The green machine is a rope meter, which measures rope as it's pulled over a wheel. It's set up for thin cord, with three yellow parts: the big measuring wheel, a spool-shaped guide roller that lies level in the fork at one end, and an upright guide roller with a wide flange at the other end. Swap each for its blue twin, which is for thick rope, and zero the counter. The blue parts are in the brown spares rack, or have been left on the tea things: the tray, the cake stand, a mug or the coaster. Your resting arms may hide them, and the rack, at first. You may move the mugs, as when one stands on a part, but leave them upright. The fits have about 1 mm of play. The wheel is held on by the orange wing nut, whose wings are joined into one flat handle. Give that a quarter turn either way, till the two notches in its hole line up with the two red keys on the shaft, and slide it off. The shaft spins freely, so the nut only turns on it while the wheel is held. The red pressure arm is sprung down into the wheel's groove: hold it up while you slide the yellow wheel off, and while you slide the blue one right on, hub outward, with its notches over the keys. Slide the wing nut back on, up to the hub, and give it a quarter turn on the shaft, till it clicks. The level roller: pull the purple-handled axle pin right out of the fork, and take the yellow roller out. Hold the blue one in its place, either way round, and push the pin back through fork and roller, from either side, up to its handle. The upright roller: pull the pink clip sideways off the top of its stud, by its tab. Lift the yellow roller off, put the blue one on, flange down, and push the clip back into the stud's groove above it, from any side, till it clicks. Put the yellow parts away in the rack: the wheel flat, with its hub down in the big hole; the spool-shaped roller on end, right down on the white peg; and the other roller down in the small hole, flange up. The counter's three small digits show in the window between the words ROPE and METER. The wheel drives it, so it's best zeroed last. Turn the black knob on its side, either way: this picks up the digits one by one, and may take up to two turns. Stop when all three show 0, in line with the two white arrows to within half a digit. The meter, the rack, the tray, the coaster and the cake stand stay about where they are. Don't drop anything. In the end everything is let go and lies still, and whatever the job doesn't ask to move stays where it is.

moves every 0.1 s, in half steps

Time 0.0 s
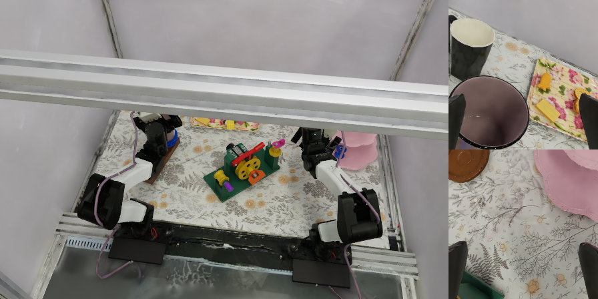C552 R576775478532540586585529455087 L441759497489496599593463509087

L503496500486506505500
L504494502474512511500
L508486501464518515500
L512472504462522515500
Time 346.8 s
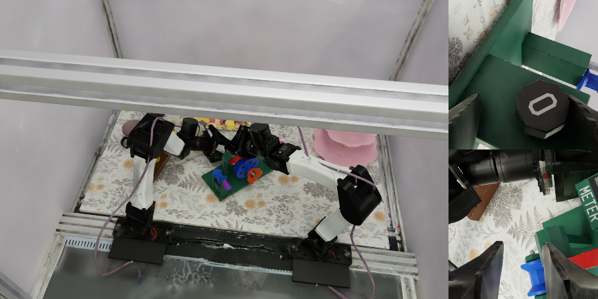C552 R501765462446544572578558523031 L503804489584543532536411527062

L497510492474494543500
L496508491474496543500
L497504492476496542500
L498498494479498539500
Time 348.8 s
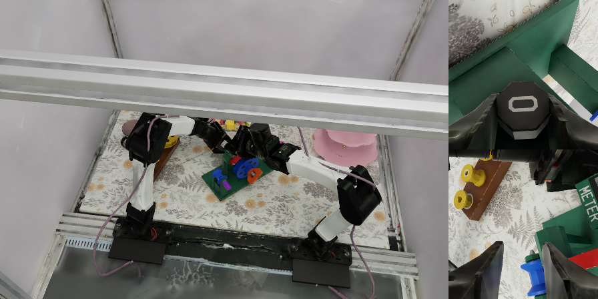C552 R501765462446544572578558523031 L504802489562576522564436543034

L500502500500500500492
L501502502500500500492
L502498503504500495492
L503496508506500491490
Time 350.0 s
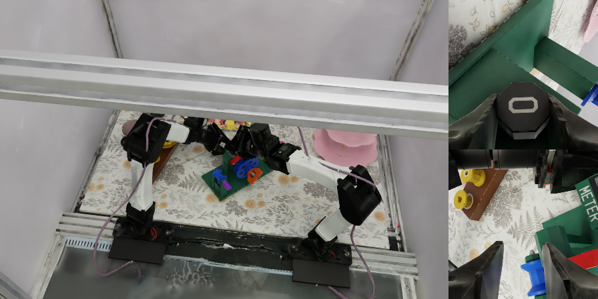C552 R501765462446544572578558523031 L504802489575560527551421535034

L504490509522500472490
L502492506520500473490
L502492506517502476490
L502494506516502477490
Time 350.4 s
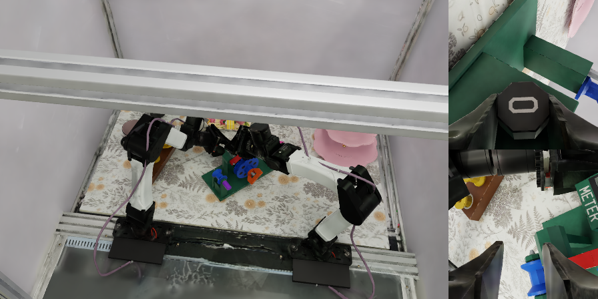C552 R501765462446544572578558523031 L504801489580552531543415530034

L501496504513502481490
L500500503511502485490
L500500503509500489490
L500500503506500491490
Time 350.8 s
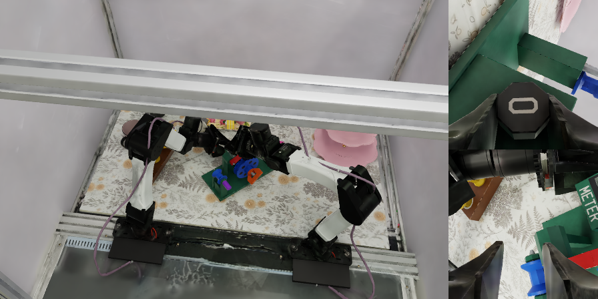C552 R501765462446544572578558523031 L504801489584545531538411526034

L498500504505498494490
L498500504505498494490
L498500504505498494490
L500500503505498497490
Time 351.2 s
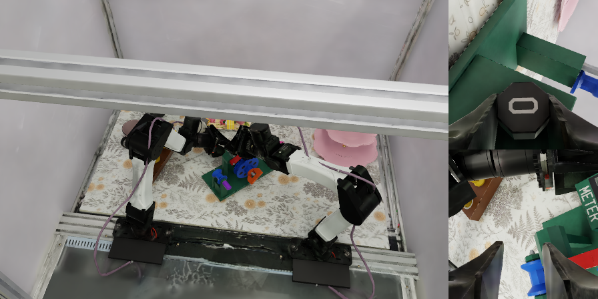C552 R501765462446544572578558523031 L504801489584544531537411525034

hold
hold
hold
hold
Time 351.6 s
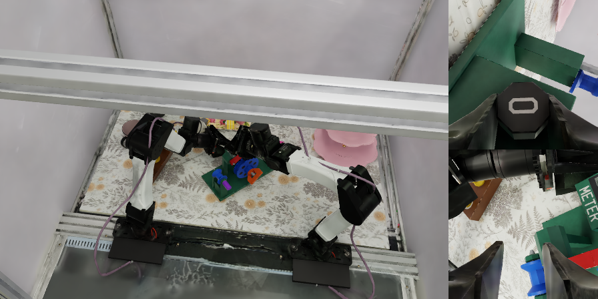C552 R501765462446544572578558523031 L504801489585542532536410525034

hold
hold
L498500501502500499531
L498500501500500500531
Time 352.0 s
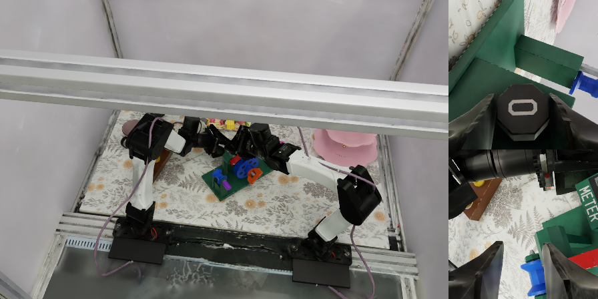C552 R501765462446544572578558523031 L504801490585542533535410524050

L500502500500500500525
L498502494
L498502494
L498502494
L498502494
R503492490498500497500 L485500486
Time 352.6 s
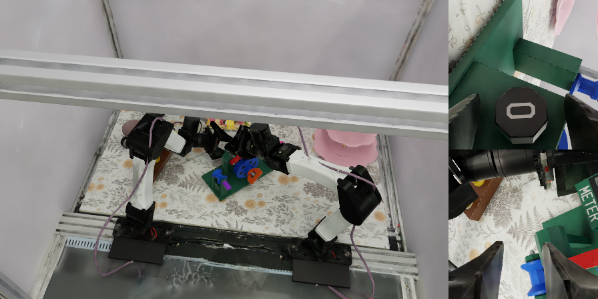C552 R501765462446544572578558523031 L504801491585542534535409523064

R509484481495500496500 L475496478494504502500
R511468478 L463486475494504502500
R512446479 L457464477
R508428487505500504500 L453440482
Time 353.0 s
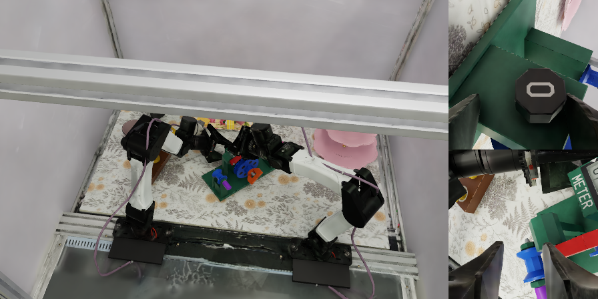C552 R504763460448547571580556522031 L500801487584544532537411527064

R506426488506500505500 L450428488
R503448490503500505500 L460436492
R500468493 L469452490502504499500
R498482497 L479464491
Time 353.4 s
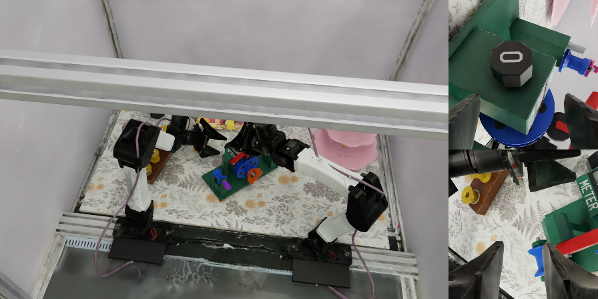C552 R505757459447545572579557523031 L495794487584544533537410525064

R496486498 L485470493
R494484499 L485466496
R493482500 L486462500
R493482500 L486458500505502497500
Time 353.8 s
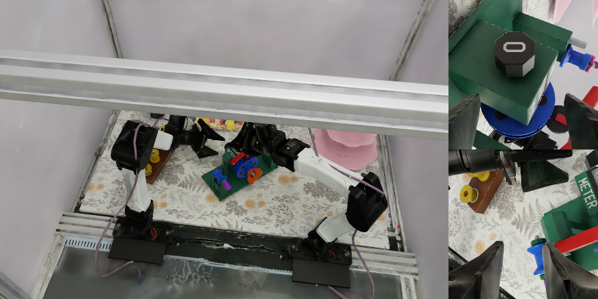C552 R505757459447545572579557523031 L493793486584545532537411527064

R496486501 L488458504507502495500
R497494500 L493462505507502495500
L496466505507504495500
L498470504507504495500
